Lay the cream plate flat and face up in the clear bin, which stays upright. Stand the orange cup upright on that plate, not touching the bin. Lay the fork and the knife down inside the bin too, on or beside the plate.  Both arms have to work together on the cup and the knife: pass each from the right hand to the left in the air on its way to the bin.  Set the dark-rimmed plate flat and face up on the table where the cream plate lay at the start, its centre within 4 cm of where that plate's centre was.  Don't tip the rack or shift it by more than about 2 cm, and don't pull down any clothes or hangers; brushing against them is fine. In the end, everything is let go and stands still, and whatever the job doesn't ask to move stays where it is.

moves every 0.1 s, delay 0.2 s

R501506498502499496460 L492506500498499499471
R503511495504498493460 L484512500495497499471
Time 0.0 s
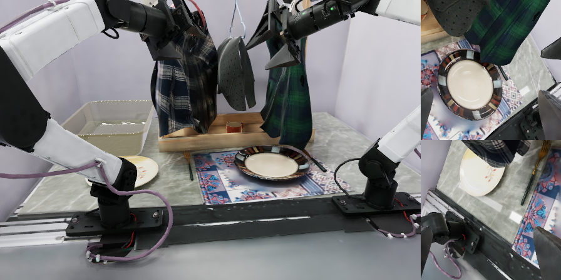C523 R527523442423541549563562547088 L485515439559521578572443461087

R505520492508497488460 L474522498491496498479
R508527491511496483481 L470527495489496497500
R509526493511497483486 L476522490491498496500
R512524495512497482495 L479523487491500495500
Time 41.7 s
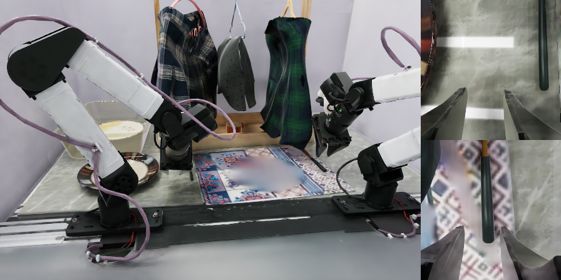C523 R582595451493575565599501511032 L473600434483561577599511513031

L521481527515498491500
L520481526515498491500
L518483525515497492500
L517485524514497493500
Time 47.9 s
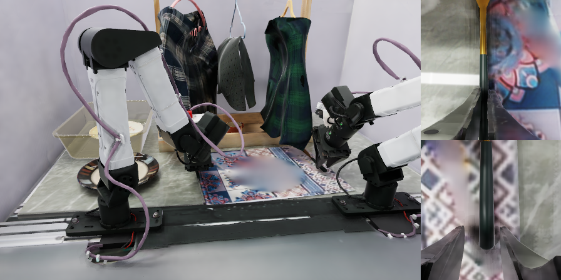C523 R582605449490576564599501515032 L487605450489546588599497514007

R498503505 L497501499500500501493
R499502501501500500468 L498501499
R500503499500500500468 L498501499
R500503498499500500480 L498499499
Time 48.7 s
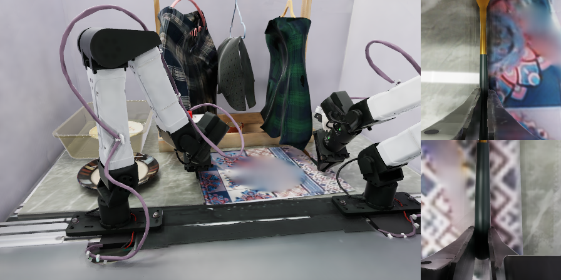C523 R582607451489575566599501515013 L486605450489547588599498514007

R501490494 L500482496
R501482491 L501484495
R501479491 L501488496
R500478495 L501491498
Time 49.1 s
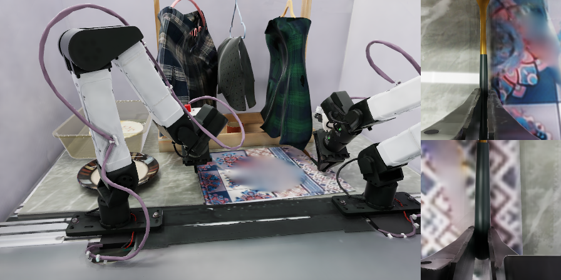C523 R582607450490575565599501515013 L485600449489547588599498513007

R499481497 L501495500
R499484497 L501497500
R498485499 L502496501
R498486502 L503495502502498499493
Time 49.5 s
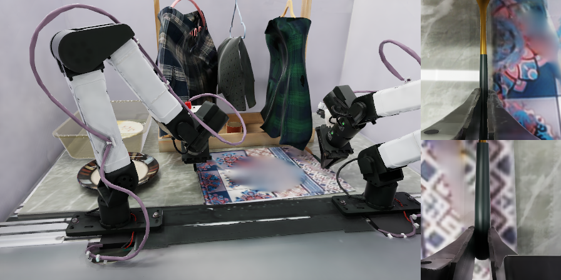C523 R583603448490577563599500515013 L485598448489548587599499512007

R497487504 L503495502502498499493
R497488505503500501490 L502496502
R496487506503500501490
R496487506503501502490 L498502500
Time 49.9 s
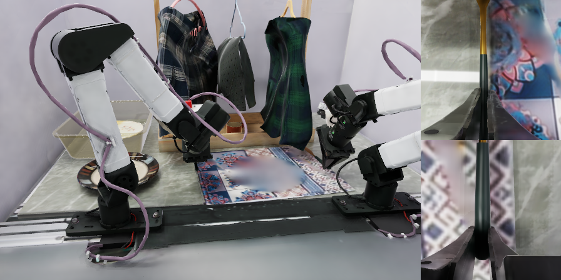C523 R583603446491578562599500515013 L486597448489547588599498513007

R497488506503501501490 L499502499
R499493504 L499502499
R500498501 L499502499
L499502500
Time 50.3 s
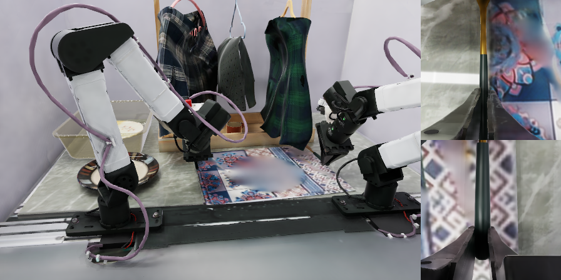C523 R582600448490576564599501515013 L486596448488546588599498514007

R502500500 L499502500
R502500500 L500502500
hold
hold
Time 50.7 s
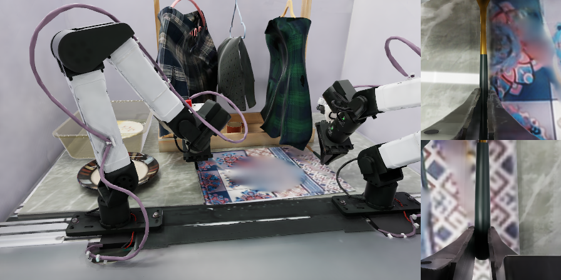C523 R582600448490576564599501514013 L486596448488546588599498514007

hold
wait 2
R507495493499500498490 L493499491499500500493
R515489486499500496490 L486498481497500500493
R522481477498499493490 L477496471496499500493
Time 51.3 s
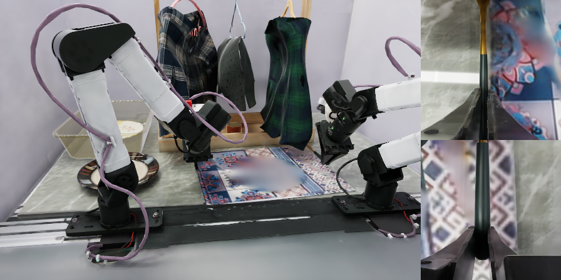C523 R583600448491576564599500514013 L486597448488547588599499514007

R526477471497499491490 L468496465495498501493
R528478465494498488490 L459501461493497503493
R522490470492498489490 L463508471493497505493
R521490468491496489490 L460508472492496507493
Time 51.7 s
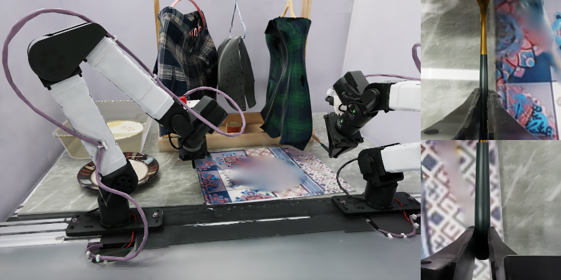C523 R587591444492573568599498513013 L483592442491548587599494513007

R520486467492495489490 L458507473492496507493
R521475466495494490490 L454504470492497506493
R516480473496495492490 L462504475493498505493
R516482471495494491490 L459504476492498506493
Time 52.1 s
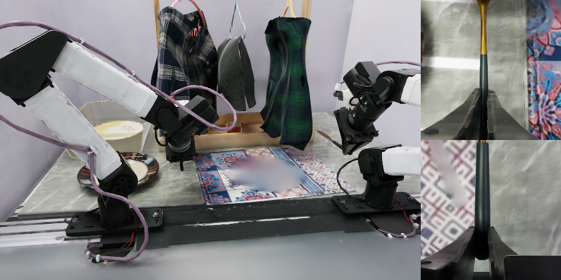C523 R592585436497575566598490516013 L475591435488552585599496516007

R513483469493491491490 L457505475489498508493
R514475466495489491490 L453500473488498507493
R510480473496491494490 L462499478490498505493
R504479469495485493490 L456489478489497505493
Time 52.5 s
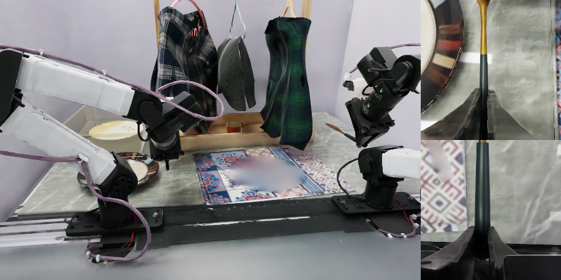C523 R597576429499575566597484519013 L466588429487555583598497518007

R497491477493484495490 L468491483491499505493
R494495484494486497490 L477494487492500504493
R495503492495491499490 L488502490494502505493
R496506495495494500490 L493506493494502505493
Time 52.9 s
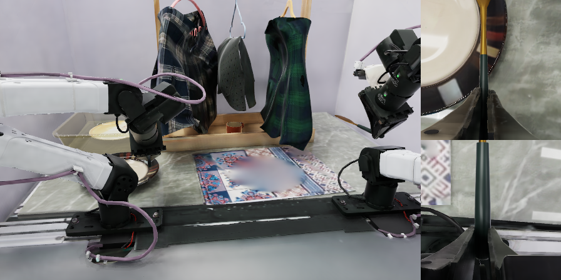C523 R601567423501574567594477524013 L456583425484559579597496522007

R495505498497495500490 L496504495496502504493
R495504499498495501490 L497503496496501502493
R496503500498496501490 L498502497497501502493
R497503500 L499501498
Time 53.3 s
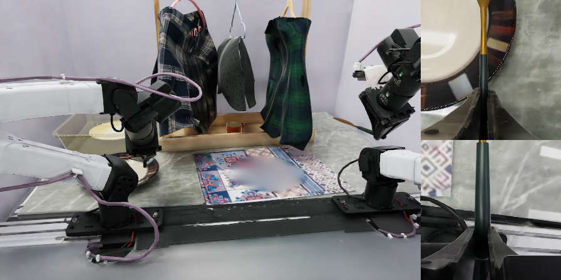C523 R600568421499576565593476529013 L455584423484561578598500521007

R498503500
R500502500
R500502500
R501502500
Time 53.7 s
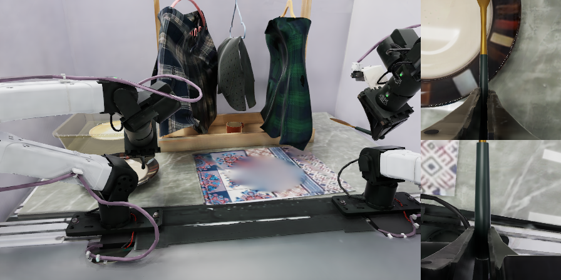C523 R599568421497576565592477532013 L454585422483563576598502520007

R501502500
R501502500
hold
hold
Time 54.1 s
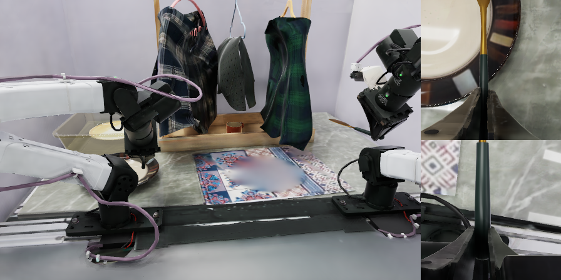C523 R599568421496577564591477533013 L454584422483563576598502520007

hold
hold
R503501502497499497490 L496489500
R505501503494497495490 L492478500500500498493
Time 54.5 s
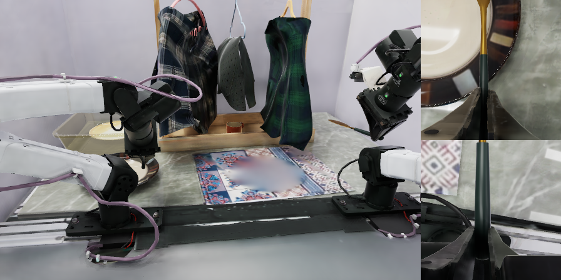C523 R599569421496577564592478533013 L454585422483563576598502520007

R506503504491494492490 L487466500
R507503504489491490490 L482461499499501498493
R504503504490488491490 L483464496497504501493
R503504502487484491490 L485466500497506502493
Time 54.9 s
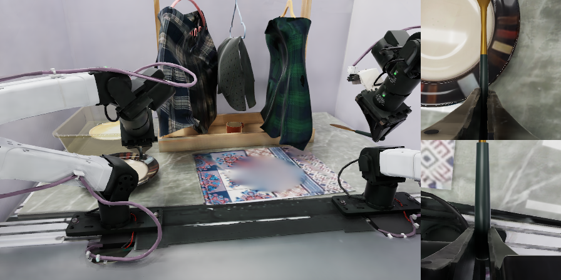C523 R601570422500582558591476534013 L452576423484561577597497523007

R503506500486482490490 L488467504497507503493
R501507499484480491490 L490472517499507503493
R498508498484478492490 L496475529501508502493
R492507499486478496490 L499484541502510502493
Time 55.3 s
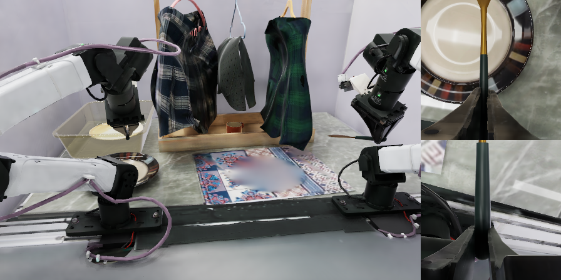C523 R602572423502589545584473548013 L444564423480562576596498527007

R488505500489478499490 L500487550504511501493
R486503500492481501490 L501487550507511500493
R480501502494481504490 L499487552510510499493
R475499504495482506490 L497487554512510499493
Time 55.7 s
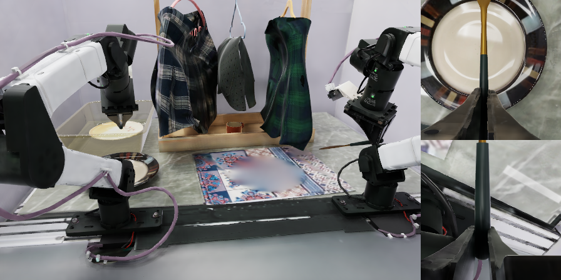C523 R600574423501595532571477566013 L439562431477566571596503528007

R471497506496482509490 L492488556512508499493
R476495506499487508490 L495488545512507499493
R472491510501487510490 L495490546512508499493
R467488512503486512490 L494489547512508499493
